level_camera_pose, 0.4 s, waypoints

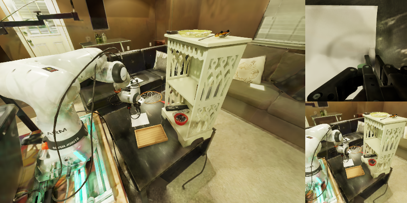R -173 807 918, -1 100 4, -25 -4 97, 9. Camera 824, -2 58 81, 100 3 0
R457702479499600504475496597009

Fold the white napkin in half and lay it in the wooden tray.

R458679476499600504473496596000
